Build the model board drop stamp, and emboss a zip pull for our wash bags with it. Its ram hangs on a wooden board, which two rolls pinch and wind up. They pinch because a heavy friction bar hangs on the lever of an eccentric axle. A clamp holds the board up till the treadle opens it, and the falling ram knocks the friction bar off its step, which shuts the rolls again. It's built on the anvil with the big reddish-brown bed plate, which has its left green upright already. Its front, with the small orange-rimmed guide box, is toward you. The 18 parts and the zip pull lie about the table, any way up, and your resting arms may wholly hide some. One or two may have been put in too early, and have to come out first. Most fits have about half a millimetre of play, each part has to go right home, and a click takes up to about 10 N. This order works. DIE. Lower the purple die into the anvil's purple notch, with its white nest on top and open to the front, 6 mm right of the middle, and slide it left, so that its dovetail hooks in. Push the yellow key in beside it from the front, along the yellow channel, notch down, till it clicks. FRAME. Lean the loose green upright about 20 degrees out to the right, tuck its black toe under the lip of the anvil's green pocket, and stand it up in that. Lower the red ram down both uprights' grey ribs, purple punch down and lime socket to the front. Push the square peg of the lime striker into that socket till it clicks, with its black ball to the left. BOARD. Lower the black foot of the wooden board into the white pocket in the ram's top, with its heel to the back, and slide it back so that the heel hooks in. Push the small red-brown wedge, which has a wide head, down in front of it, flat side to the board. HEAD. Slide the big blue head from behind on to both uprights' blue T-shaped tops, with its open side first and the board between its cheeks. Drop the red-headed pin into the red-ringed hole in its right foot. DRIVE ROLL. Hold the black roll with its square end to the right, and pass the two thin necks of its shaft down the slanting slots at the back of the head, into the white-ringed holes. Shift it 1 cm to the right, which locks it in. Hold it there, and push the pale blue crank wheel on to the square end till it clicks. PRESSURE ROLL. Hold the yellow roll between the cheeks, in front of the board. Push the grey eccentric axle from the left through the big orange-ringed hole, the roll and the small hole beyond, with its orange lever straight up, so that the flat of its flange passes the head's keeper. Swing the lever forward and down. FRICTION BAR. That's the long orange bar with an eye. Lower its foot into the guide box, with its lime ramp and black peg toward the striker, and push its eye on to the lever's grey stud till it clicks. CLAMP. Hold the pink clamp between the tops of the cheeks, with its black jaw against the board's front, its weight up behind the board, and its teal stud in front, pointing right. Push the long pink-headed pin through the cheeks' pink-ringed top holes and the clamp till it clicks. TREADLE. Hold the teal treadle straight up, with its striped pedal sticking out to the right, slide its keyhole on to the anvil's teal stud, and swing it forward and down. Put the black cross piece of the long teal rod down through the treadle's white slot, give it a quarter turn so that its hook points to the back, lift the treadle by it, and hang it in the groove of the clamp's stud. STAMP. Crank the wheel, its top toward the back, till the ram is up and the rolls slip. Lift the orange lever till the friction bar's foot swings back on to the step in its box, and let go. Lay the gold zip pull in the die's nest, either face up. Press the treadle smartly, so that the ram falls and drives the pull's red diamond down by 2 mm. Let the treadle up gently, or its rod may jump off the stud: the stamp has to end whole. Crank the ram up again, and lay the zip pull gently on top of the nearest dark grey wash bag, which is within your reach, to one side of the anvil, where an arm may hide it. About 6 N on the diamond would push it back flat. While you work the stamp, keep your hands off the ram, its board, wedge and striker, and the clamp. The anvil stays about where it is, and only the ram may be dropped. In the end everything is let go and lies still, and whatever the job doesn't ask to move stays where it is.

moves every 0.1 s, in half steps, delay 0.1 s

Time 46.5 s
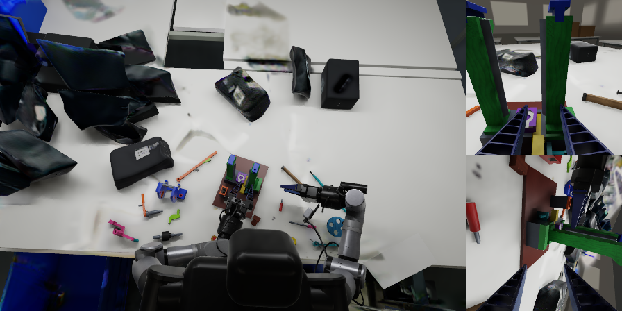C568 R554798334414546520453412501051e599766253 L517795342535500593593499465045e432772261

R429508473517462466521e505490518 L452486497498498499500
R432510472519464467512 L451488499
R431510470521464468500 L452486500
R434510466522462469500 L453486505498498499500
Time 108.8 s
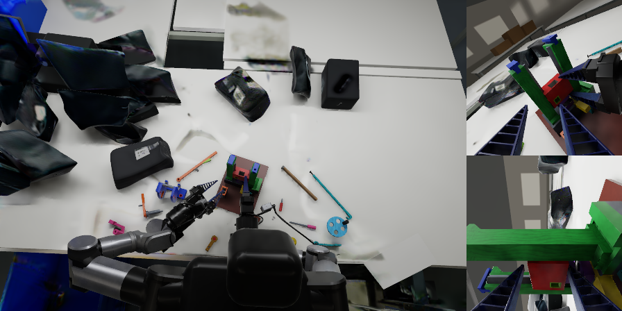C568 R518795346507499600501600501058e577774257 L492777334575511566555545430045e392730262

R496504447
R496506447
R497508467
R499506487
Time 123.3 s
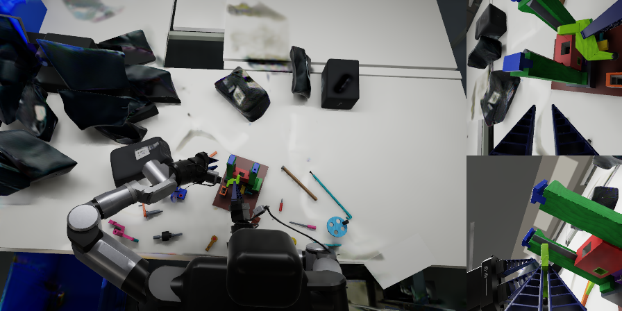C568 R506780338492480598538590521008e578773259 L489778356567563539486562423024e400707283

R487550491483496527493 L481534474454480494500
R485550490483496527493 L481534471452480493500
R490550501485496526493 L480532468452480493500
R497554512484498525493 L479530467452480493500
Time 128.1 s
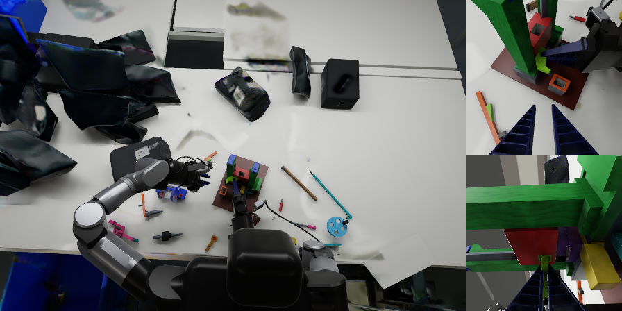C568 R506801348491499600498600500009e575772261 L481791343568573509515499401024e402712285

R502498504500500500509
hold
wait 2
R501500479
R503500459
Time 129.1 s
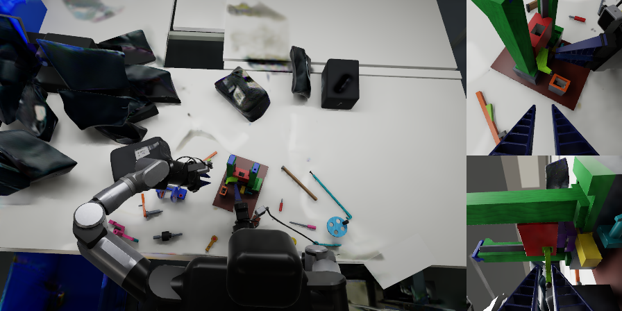C568 R508799339491499600498600500018e578773257 L481791343568573509515499401024e402712285

R566478479489514510500
R590490472483518511500
R597498482479520510500
R594498495478520512500
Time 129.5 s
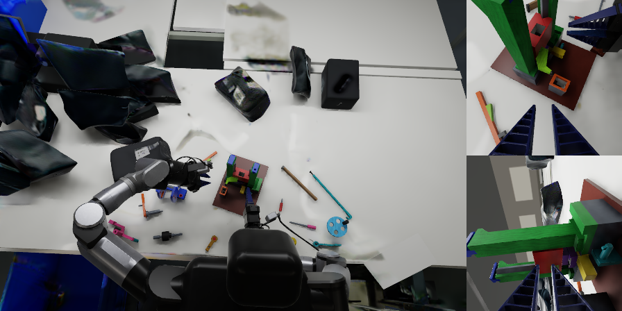C568 R523796335502509600491599492018e588772253 L481791343568573509515499401024e402712285

R586502518471520515500
R578510534464518519500
R570516539461516523511
R568526535461516523511
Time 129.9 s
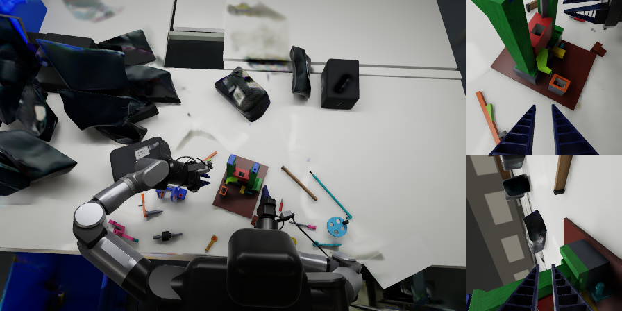C568 R541800339513533593478593470021e597768252 L481791343568573509515499401024e402712285

R566530526463516524506
R567528525463516524500
R569524519463516524500
R570518517464516522500e534468510
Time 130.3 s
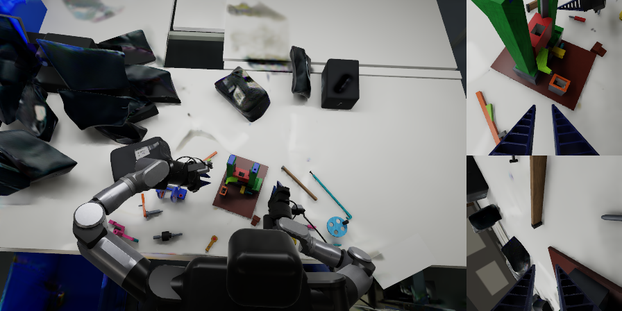C568 R554808344515562577458575448029e605761255 L481791343568573509515499401024e402712285

R570516510463516524500e533466507
R572514506463516524500
R575506501463516524500
R575502499463514524500
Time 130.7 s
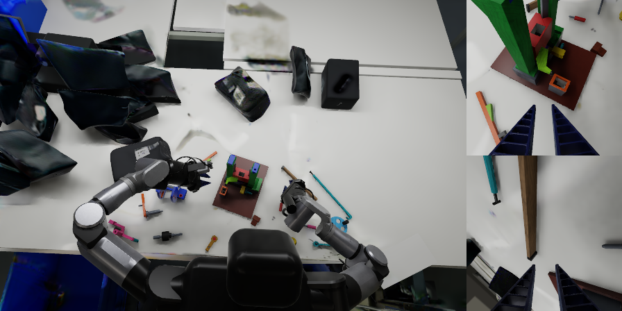C568 R568812344509583555441548435029e613753258 L481791343568573509515499401024e402712285

R577498495464512526500
R579494489464512526500e524464504
R574496486469510525500e517476499
R561500483475508524500
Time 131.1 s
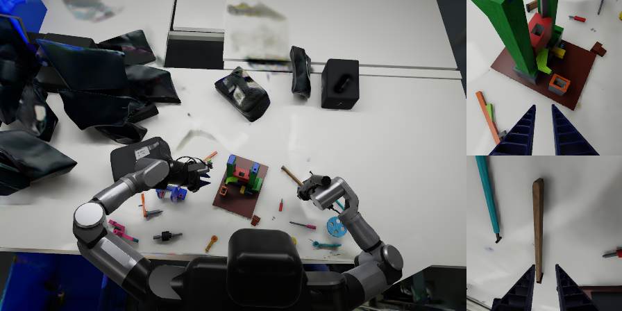C568 R581811341494595530430517431029e619745259 L481791343568573509515499401024e402712285

R547506483482508517500
R533510486488506511500
R515508491494502506500
R510506495
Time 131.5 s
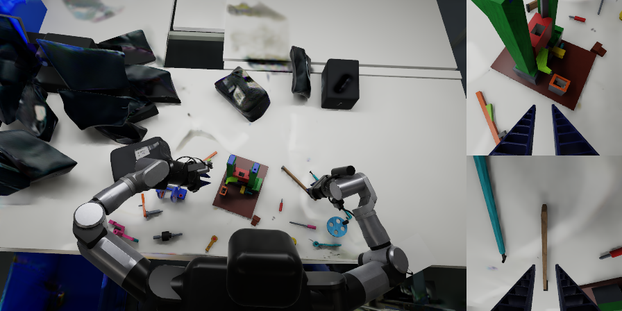C568 R589811339483597520427501432029e621742259 L481791343568573509515499401024e402712285

R502506494
R502506494
R501504496
R502504497
R502504497
R499504497
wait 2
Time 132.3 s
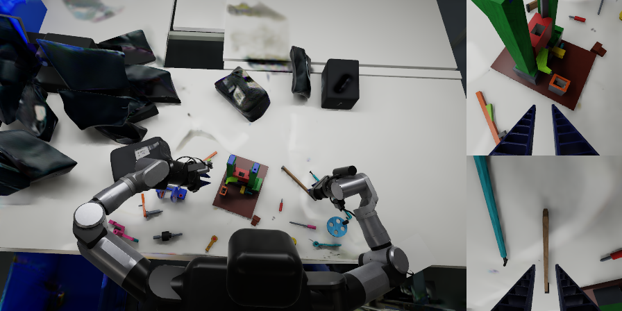C568 R590812338483597519426501432029e621742259 L481791343568573509515499401024e402712285

R496518502
R494534506
R492538505
R495530504497500501500
R494522506
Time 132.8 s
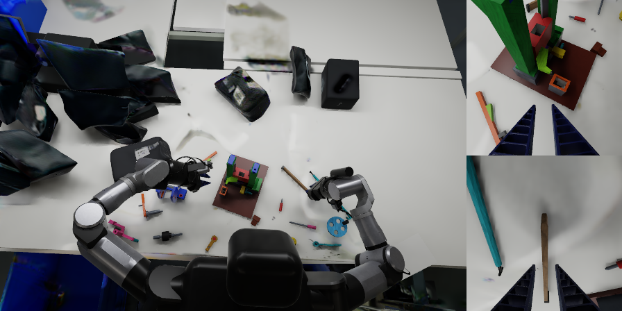C568 R589818339483597519426500433029e619745259 L481791343568573509515499401024e402712285

R496516507
R495514504
R498512503
R498512503
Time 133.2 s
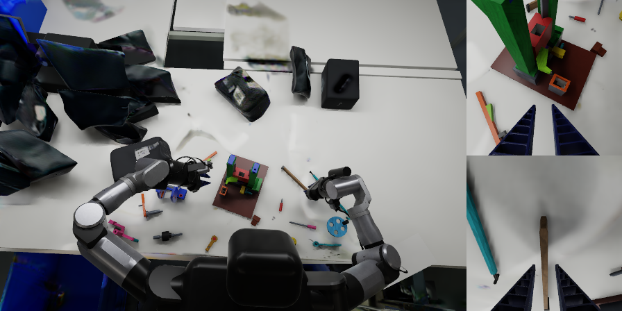C568 R588821339483597518426499433029e618746261 L481791343568573509515499401024e402712285

R498512503
R495512504
R498506503501500498471
R498502503501500498471
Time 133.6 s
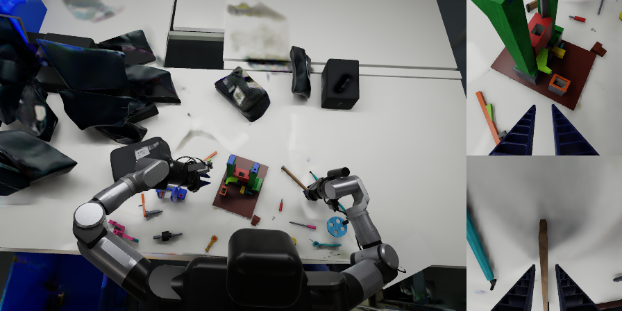C568 R588824340483597518426500433022e617747261 L481791343568573509515499401024e402712285

R498500503500500500484
R497498501500500500493
R499498502500500500493
R497500501500500500493
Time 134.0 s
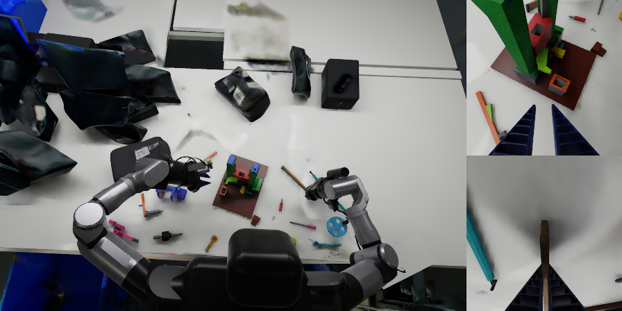C568 R588824340484597518426500433008e617747261 L481791343568573509515499401024e402712285

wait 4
R500486500
R500472500
R487460523513494494493 L502502504509502501500
R474456543528488487493 L505504508516506501500
R458454554538482482493 L505506508522510503500
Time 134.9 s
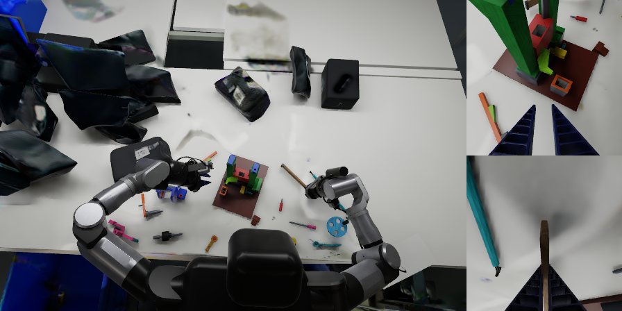C568 R587818343487596523427507431008e618746261 L482791344568572512514503401024e402712285

R453456553542478480493 L504506512527510503500
R448454550543476482493 L507504512529512502500
R449454545543476482493 L508504510529512502500
R450450539544476483493 L506502509527512503500
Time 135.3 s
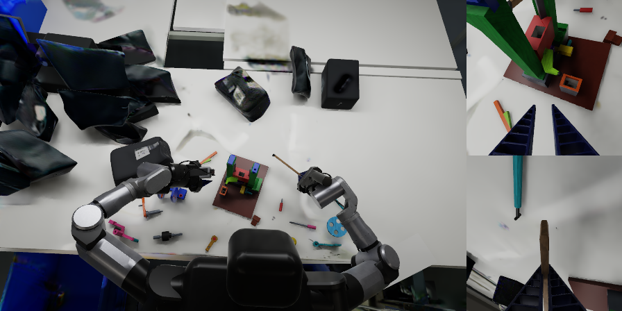C568 R579808355495586551441539429008e617748259 L483792346568571520505523403024e401713283

R449448534544476483493e489530473 L507502507527512503500
R453446529543476485493e487530472 L506502509529510502500
R454442527543474485493 L506502506528510501500
R458436525544474483493 L505502503527510503500
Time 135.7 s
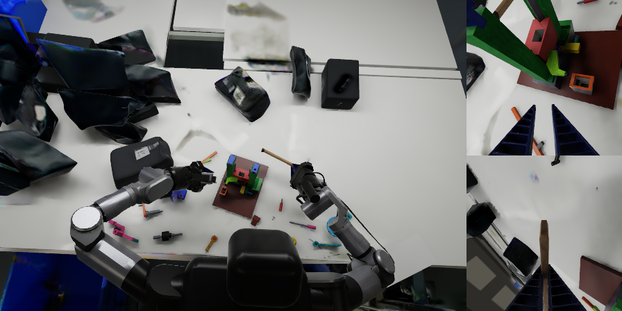C568 R569797363494566575460567438008e615752255 L485792349569567529497542409024e399714282

R455436518541474484493 L504500505528510504500
R455436514540472486493 L505500503529512502500
R457432510541472484493 L504502501528512501500
R459430504541472481493e498510477 L503498502528510501500
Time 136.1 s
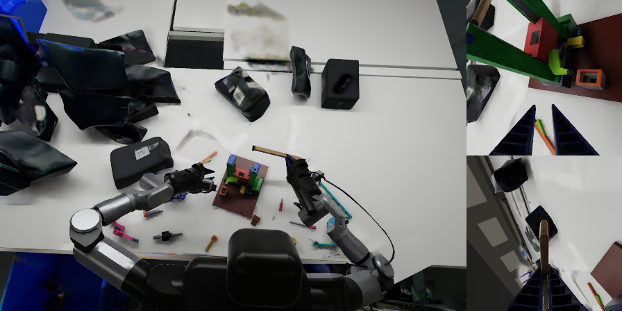C568 R560782368484541590480588457008e615754251 L486792350570561537489560421024e398715280

R458428502540472483493 L505496503529510502500
R461422501541472484493 L506496502529510502500
R463422498540470483493 L506498499528510504500
R459426493538470482493 L505496496528510504500
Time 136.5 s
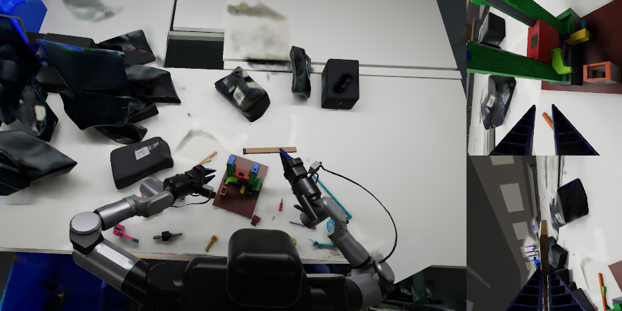C568 R550766368467516593498598483008e616754248 L487791351572554544483576437024e397718278

R451424492539470480493 L505494496528510504500e493524481
R447432482537470479493 L502494497529510502500e491530477
R449442476535470475493 L504492498528508501500
R453460474533470471493 L503492495526508500500
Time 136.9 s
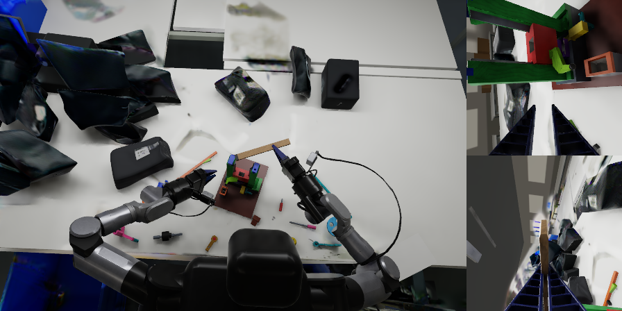C568 R540751365448497585514598512008e618750251 L488790350574546550476586456024e396721275

R455470473534470470493 L506488494528508501500
R458484473532472469493 L504492491525508502500e499502497
R458492473532474466493 L504494491525508502500e499504497
R460496474531474463493 L503492492527508503500
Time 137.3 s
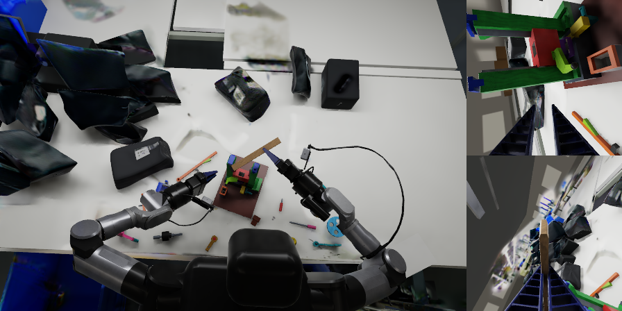C568 R530746359430492571529587539008e621744256 L489787349576537554473593475024e395724273

R463498476531476463493 L500492493526506505500
R467500481533476464493 L500494488524506504500
R467502481532476466493 L504490491525506502500
R469502485533478464493 L502490489527506503500
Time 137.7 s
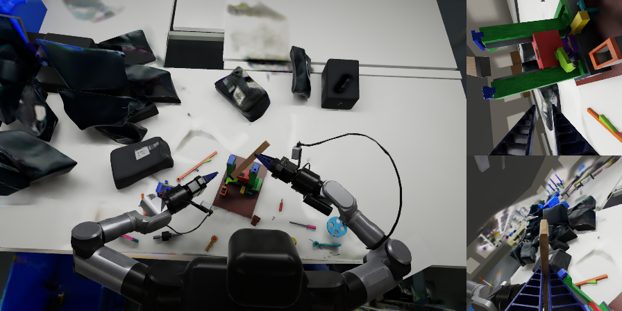C568 R522745354417497555540566564008e622736263 L489785348578528556470595494024e395726271

R468502484533478464493 L500492488524504504500
R469502482533478464493 L500492488524504504500
R470504480533478464493e498444537 L503488488526504505500
R472508484533478464493e493444536 L500488488526504505500
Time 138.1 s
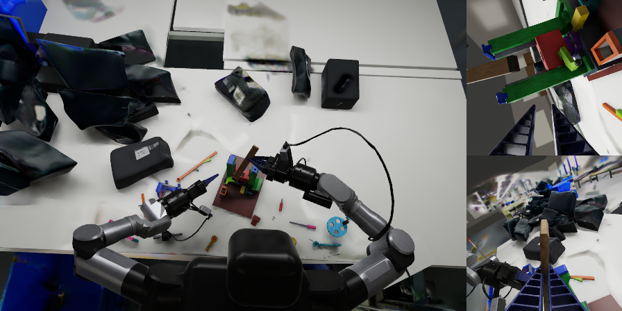C568 R516746350410508542542537583008e622728270 L490783345579520558467593513024e395729270

R473514490533478464493 L502488487525504502500
R481522500528484468493 L499490490521504501500
R490524508524490475493 L499496490515502503500
R496520509515494484493 L500496493511500502500
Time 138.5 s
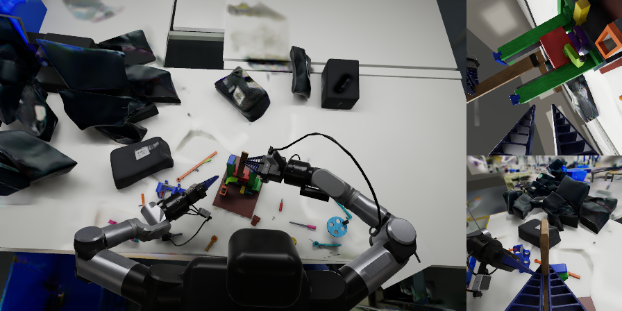C568 R511749349408522533535509593008e620720276 L490781343580512558466589529024e395731268

R499514509509498489493 L502498494
R499508504504500493493 L501496498
L503496499
L503496499
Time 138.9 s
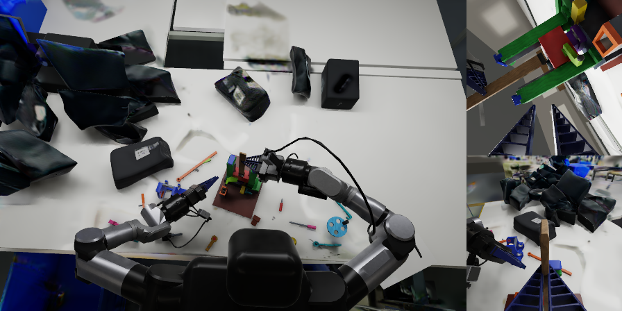C568 R511752350409526533534501594008e619718278 L490781342580511559465588532024e395732268

L503496499
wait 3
R496502502498500496493
R491504503498500492493
R488502504498500489493
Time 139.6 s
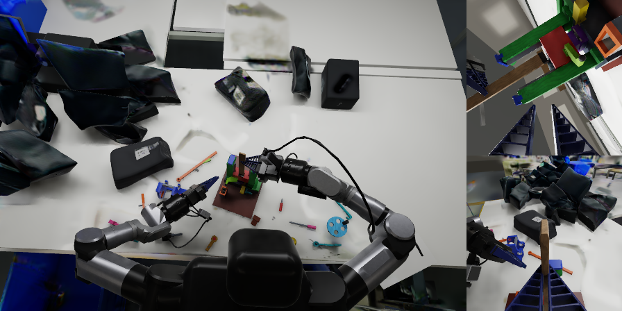C568 R510752350410528533534501594008e618716279 L490780342580511559465588532024e395732268

R488504504496500488493
R486502503499500487493
R488504504498500489493
R493504500499498494493
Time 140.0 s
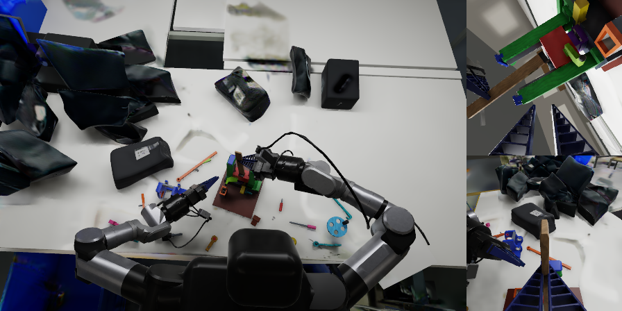C568 R508753351413536533535500594008e616710282 L490780342580511559465588532024e395732268

R499508502
R502510501
R500508500
R499504502
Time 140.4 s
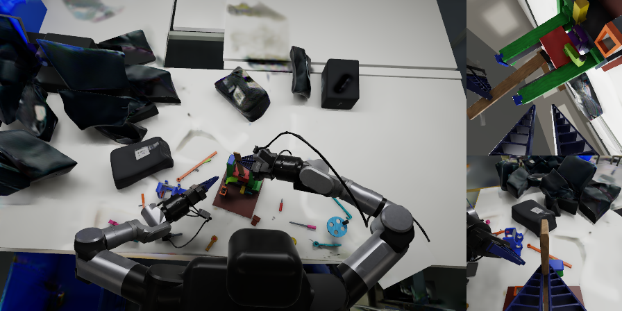C568 R507754351413538532534500594008e615708284 L490780342580511559465588532024e395732268

hold
R498502503
R498500503
R504500501502500504493
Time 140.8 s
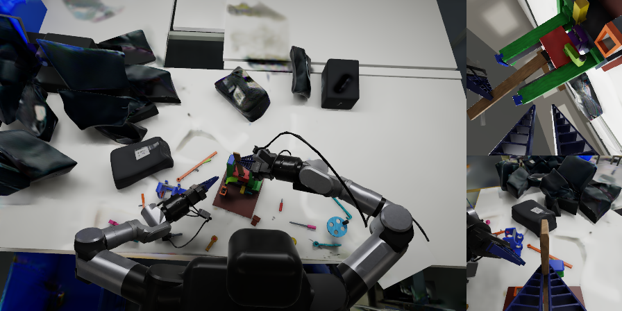C568 R507755351413538532534500594008e615709283 L490780342580511559465588532024e395732268

R510500499503500507493
R514502497502502511493
R510498495503502509493
R513502494502500508493
